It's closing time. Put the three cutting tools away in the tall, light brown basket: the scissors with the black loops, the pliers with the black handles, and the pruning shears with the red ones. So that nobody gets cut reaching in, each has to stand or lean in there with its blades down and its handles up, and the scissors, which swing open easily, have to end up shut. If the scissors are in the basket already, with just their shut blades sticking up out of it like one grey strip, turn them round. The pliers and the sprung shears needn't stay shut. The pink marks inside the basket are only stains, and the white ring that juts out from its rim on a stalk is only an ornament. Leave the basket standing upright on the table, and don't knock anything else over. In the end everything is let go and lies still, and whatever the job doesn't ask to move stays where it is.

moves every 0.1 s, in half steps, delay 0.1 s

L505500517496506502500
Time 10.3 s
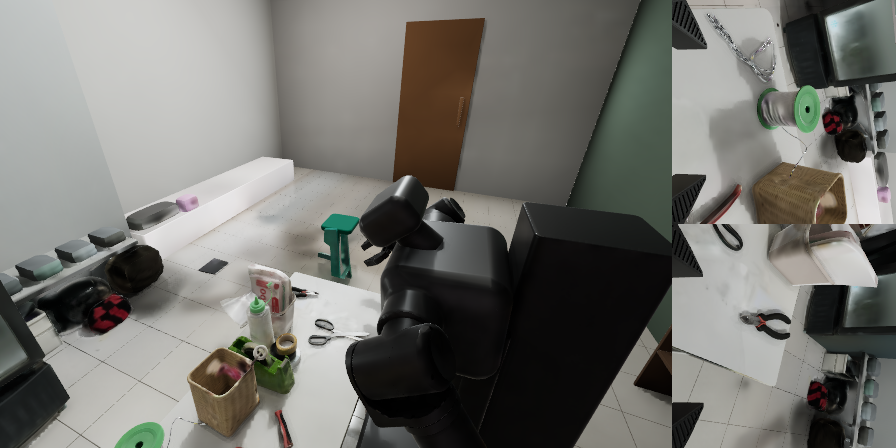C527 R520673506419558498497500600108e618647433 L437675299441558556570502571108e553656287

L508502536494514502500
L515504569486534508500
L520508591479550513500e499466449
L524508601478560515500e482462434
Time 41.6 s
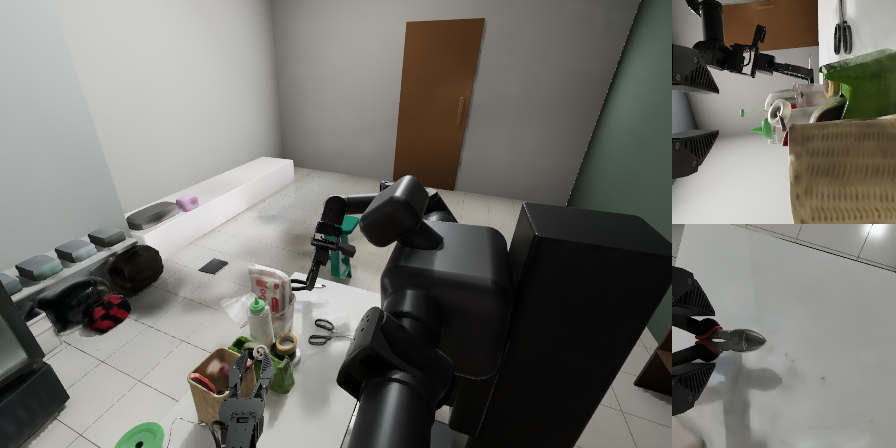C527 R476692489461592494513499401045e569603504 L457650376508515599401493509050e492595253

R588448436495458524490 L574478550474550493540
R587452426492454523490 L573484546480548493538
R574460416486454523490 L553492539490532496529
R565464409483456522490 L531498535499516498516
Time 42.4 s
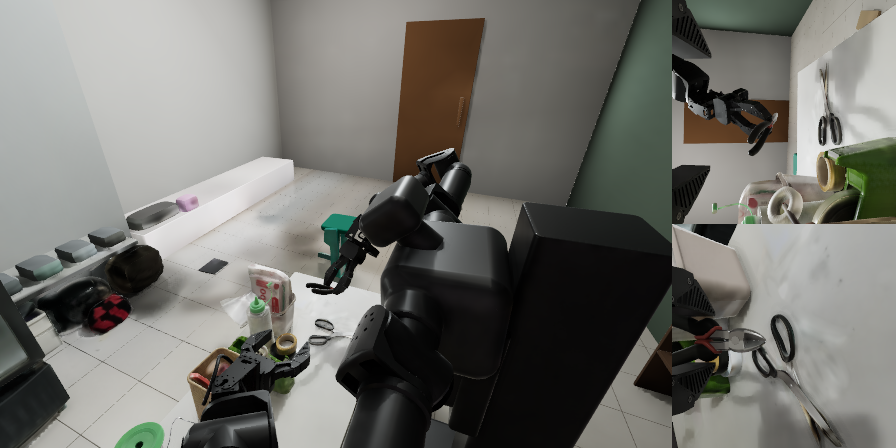C527 R493674454448566446568494427045e594583500 L471649385537525589408501538096e487599255

R493484376466462527490e457554522
R484488370463462526490
R469492370463466526490
R459492372466470527490
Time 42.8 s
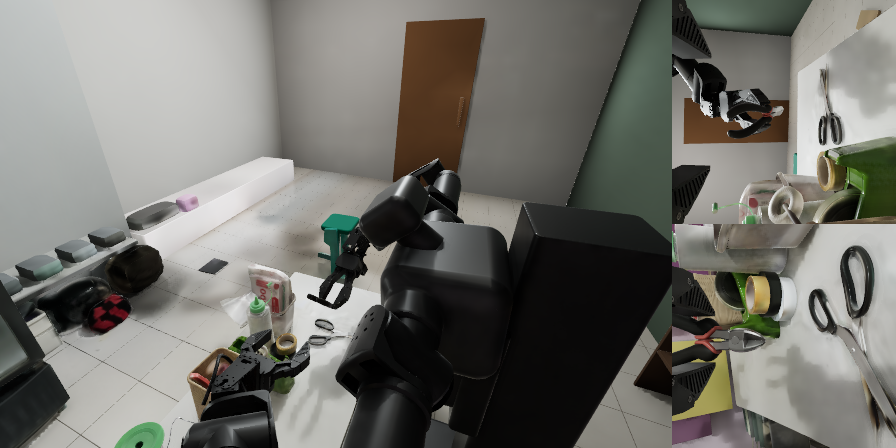C527 R489670429455540420586495449045e585596503 L471649385537525589408501538096e487599255

R453498379469476524490
R451500386472480520490
R466504417481488512490
R479504442490494506490e475560480
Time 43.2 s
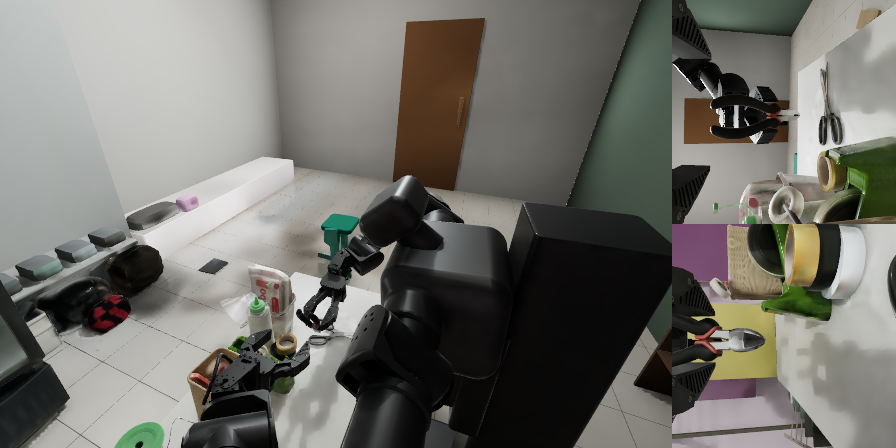C527 R480670408462518409592500462045e573616502 L471649386537525589408501538096e487599255

R491504473e495530489
R499500487
R504502498
hold
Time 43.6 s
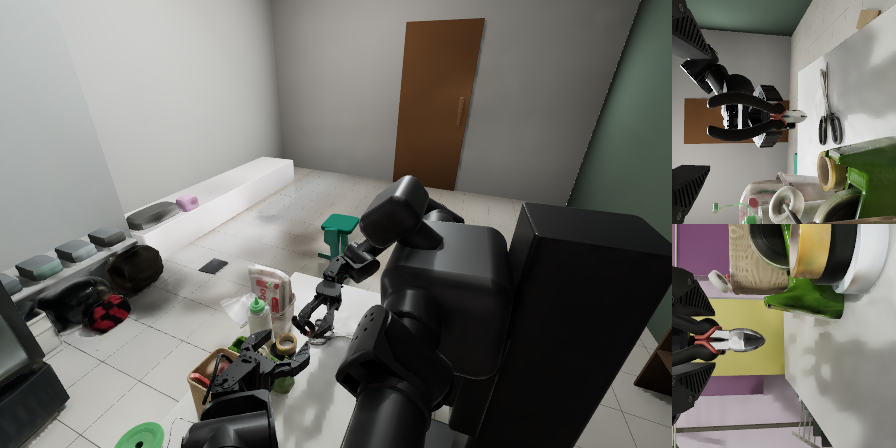C527 R478670405462517409592500462045e570622500 L471649386537525589408501538096e487599256

R503500497
R503498497
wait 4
L506504515
L510508530498500501500
L520512554
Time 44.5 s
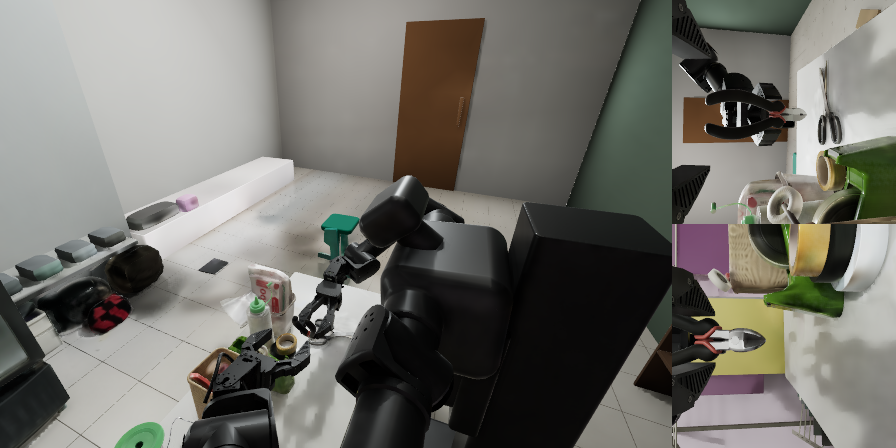C527 R479670405463516409593500462045e570622500 L472650388537526589407501538096e485603257

L526516569
L527514560
L521510546
L512508530
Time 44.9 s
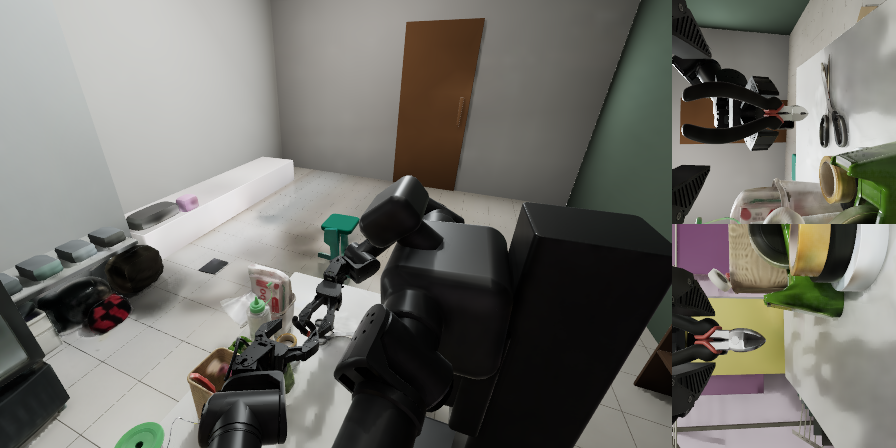C527 R479670405463516409593500462045e570622500 L476654400537526589407501538096e480611262

L511506521
L506504510498500501460
L503502503498500501460
L503500501500500500460
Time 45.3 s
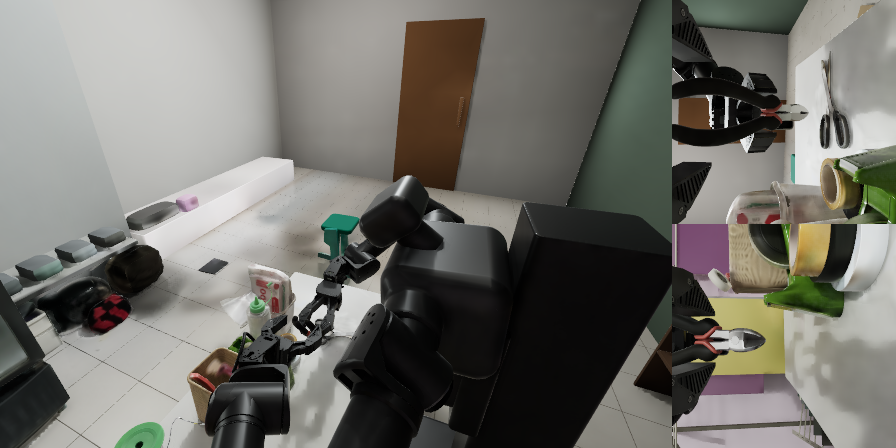C527 R479670405463516409593500462045e570622500 L477654403537527589408501538069e478614264

L500500500500500500460
L500500500500500500470
L500500500500500500470
L500500500500500500470
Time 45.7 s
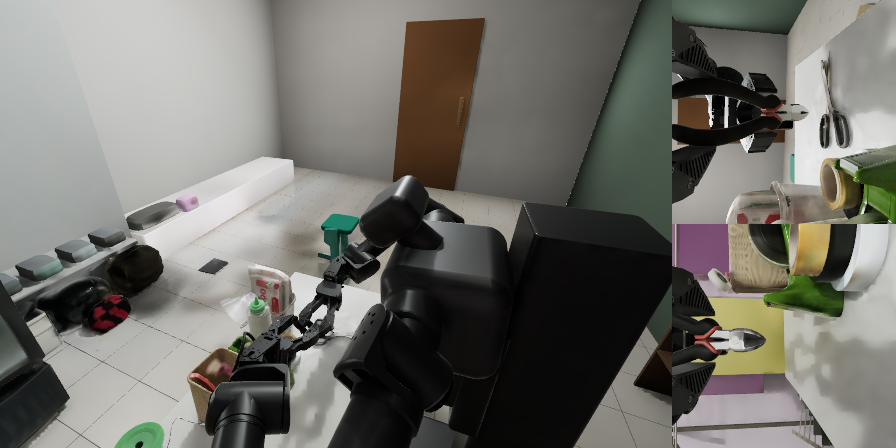C527 R479670405463516409593500462045e570622500 L477654403537527589408501538065e478614264

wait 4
R500500500500500500524
R500500500500500500524
R500500500500500500522 L500500500
R501504502502500499510 L500498500
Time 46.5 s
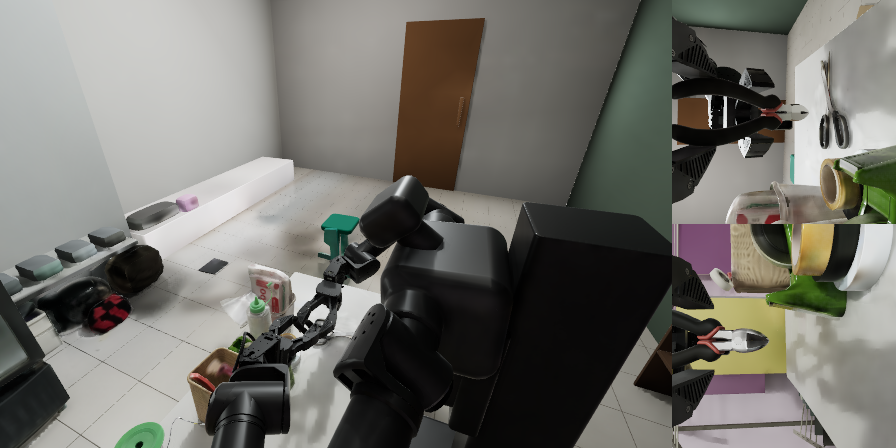C527 R479670405463516409593500462065e570622500 L477654403537527589408501538065e478614264

hold
hold
R502500510 L496504491
R505500517 L492508481
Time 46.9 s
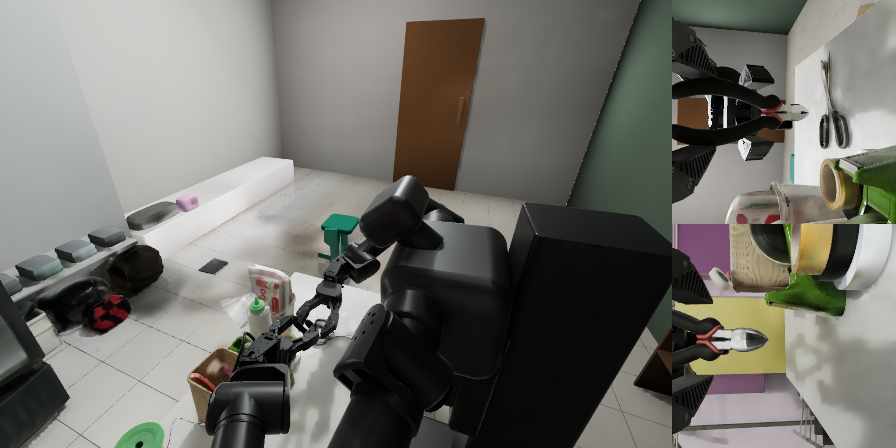C527 R479670405463516409593500463068e571621500 L477654402537527589408500539065e478614263

R515496543 L471508471
R524492564 L452500466
R534490588 L426462498494478502490
R539488601 L412428534491460504490
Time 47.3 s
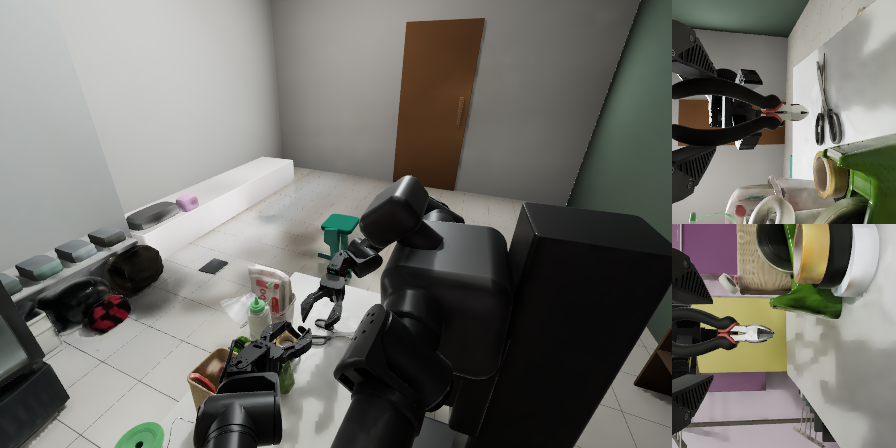C527 R483667416464515408593501463068e575615502 L468654398531529590405503532065e479611262

R538490605 L419408535487456505490
R539490601 L421414523483452505490
R527494573 L414422507478454505490
R518500549 L413426499476460503490
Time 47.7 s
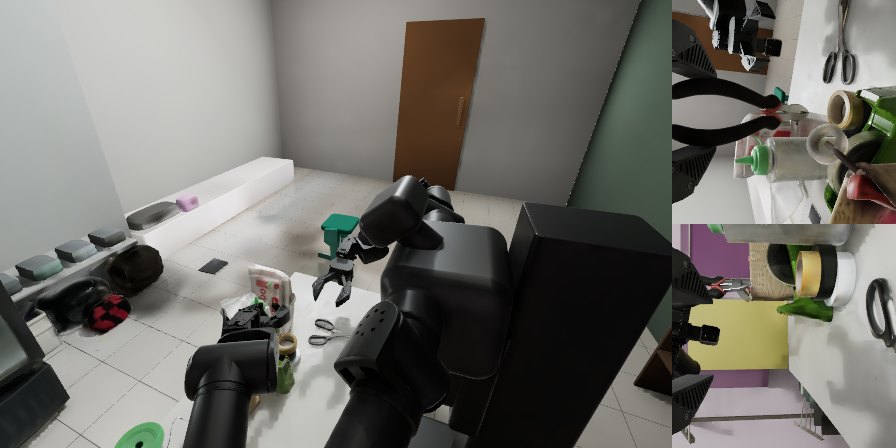C527 R490664434463516409593501463068e581607504 L452639403500542591400505498065e472607267

R510500520 L396432482473464502490
R506504509 L387432472470466499490e423484587
R503502501 L385446460469472498490e434468583
L396454456471482497490
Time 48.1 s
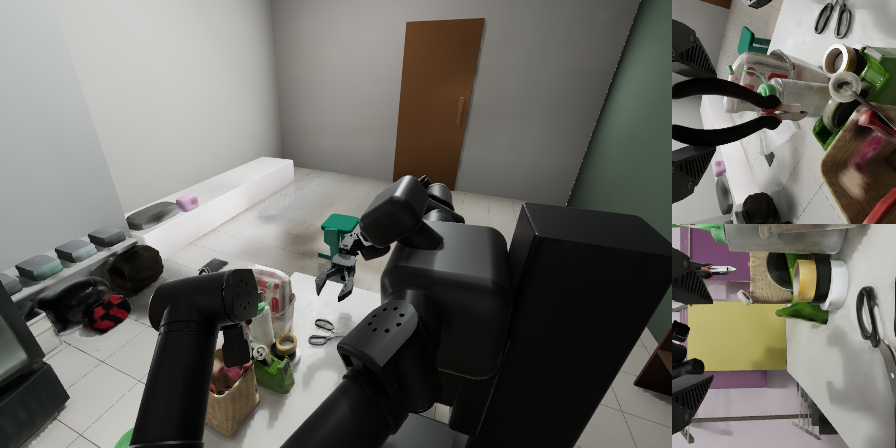C527 R491664437463516409593501463068e582605504 L432629397482562576403503474065e461605280

L421482461478488498490
L452498476487494499490
L480508487493498499490
L492500497e502488495
